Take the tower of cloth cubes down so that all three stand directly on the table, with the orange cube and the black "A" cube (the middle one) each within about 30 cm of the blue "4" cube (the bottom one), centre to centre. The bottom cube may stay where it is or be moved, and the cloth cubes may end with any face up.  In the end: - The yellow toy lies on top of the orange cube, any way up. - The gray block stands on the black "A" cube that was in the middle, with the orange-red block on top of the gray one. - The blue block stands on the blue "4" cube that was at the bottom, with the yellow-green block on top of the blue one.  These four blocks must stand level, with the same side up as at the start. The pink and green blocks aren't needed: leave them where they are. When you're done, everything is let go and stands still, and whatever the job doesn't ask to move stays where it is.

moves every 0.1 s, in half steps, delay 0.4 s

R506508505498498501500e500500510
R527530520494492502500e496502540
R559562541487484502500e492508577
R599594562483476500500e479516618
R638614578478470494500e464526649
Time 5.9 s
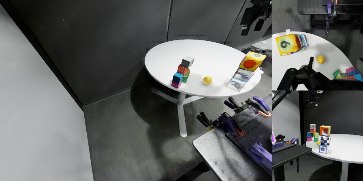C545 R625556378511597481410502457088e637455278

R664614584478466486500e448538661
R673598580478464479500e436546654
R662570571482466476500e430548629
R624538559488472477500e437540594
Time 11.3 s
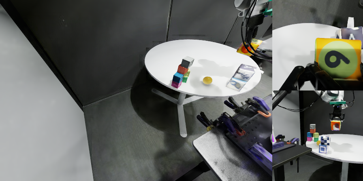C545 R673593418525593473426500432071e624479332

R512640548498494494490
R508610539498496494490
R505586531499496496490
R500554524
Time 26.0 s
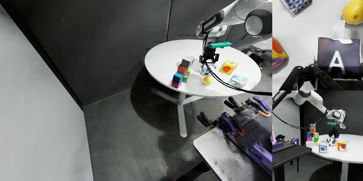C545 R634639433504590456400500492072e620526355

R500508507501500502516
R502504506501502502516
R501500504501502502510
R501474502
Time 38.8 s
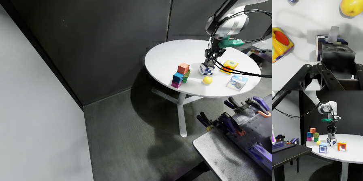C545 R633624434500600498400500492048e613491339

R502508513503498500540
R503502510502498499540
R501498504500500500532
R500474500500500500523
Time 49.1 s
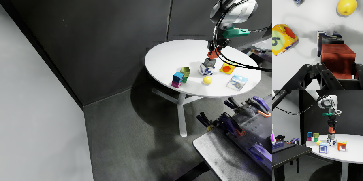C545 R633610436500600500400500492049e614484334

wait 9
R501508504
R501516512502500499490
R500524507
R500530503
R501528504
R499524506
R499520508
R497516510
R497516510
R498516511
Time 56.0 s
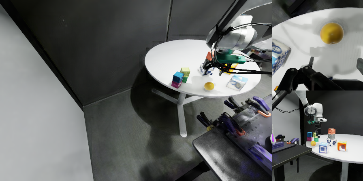C545 R620630396499600497404500527088e607477324

R503560508508500497500
R511578515506500495500
R516588516504500495500
R515590521504500495500
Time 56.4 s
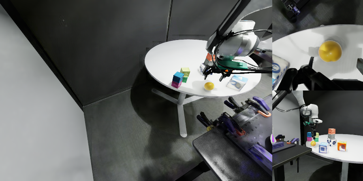C545 R617633386498600498404499527088e607475322

R513578518503500493500
R511566512501500494500
R509548513503500493500
R508534514504500495500
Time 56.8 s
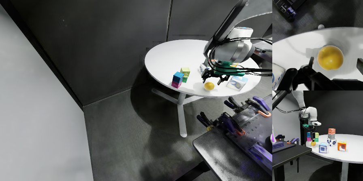C545 R616640385497600499404498527088e607479326

R507524517504500495500
R507520517
R507518517
R509518516
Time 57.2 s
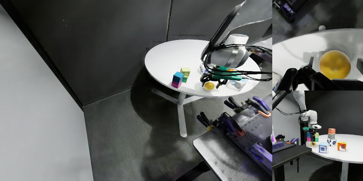C545 R617647384498600498404498527088e607484331

R509518513502500496460
R506514508502500496460
R504508505500500497460
R500502503502500499460
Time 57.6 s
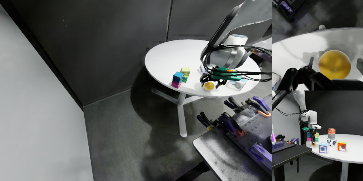C545 R617647385498600499404499526088e607485332

R498498501500500500460
R499496498500500500460
R498474497500500500460
R498452497500500500460
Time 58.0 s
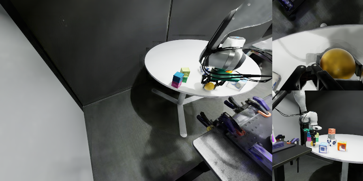C545 R618650387500600500404500526064e606487334

R508410504500504500490
R516374508498506501490
R535346514495514504490
R551336520495522506490
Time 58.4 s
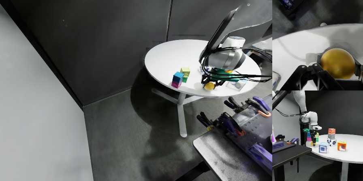C545 R618649387500600500404500526062e606486333

R567340525495528506490
R577350528495530506490
R584364535494530505490
R584374545494530505490
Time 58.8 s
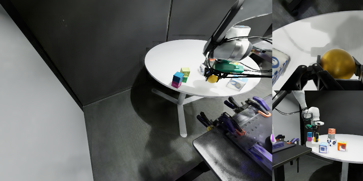C545 R623636394503600503404502529062e606480326

R591388558492530503490
R598400568494530502490
R611426575494530502490
R623448582493530500490
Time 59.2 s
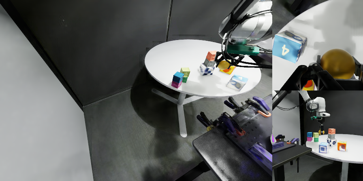C545 R636615403501600503409500541062e613471319

R628498585492530499490
R625540588490530497490
R600594578489530498490
R579632569489528498490
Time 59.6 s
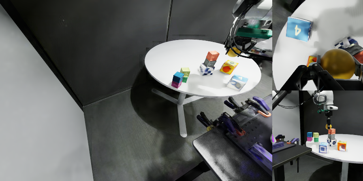C545 R651600415499600504415497553062e618470320

R555644552490522500490
R538640542492516499490
R523608532494510499490
R515578528499506498490
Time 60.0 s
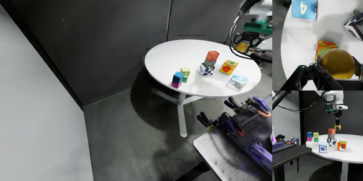C545 R670603426500600504424497565062e622479331

R506540523
R503512518
R499496513
R499490508
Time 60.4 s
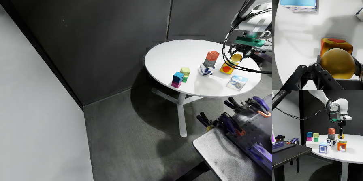C545 R676624431500600500428500570062e624494344

R499490506
R500492503
R498492501
R497494500
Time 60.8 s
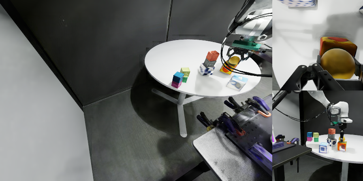C545 R677628433501600500428501570062e624499347

R496496498
R495496496
R496496495
R496496495
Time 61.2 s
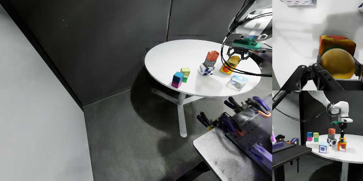C545 R677628433501600501429500570062e624499347

R498496494
R498496494
R498496494
R499498496
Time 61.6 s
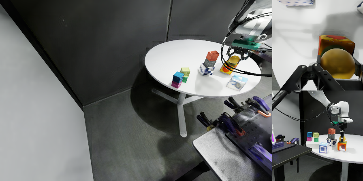C545 R677628434501600501430500571062e625499347

R501498494
R501500494
R500500497
hold
hold
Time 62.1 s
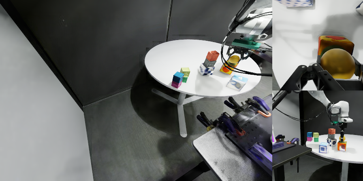C545 R677627434500600500430500571062e625499347

R501508502
R502516506
R502516506
R503514508
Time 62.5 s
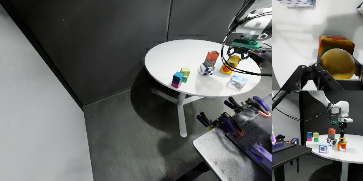C545 R677627433500600500429500571062e625498347

R506512508
R507510510
R507510510
R507510510
R507510510
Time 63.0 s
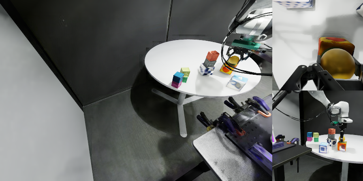C545 R676628433499600500430500571062e625499347

R505508511
R504506509500500497526
R503504508500500500526
R504502505500502500526
R504500502500502500519
R502476499500500500510
R499454498
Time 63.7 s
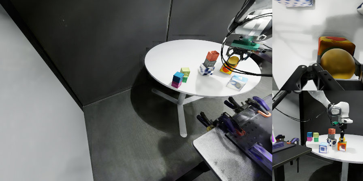C545 R676629434500600500429500571066e625500347

R496412498
R491376491
R463348480495500506500
R435336468491498511500
